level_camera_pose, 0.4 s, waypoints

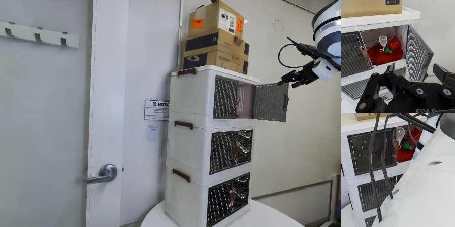R 546 -126 799, -26 39 88, 96 1 28, 86. Camera 628, 0 4 100, 100 -5 0
R636469450474539588596501528086

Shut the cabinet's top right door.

R629469456474540588596500528087
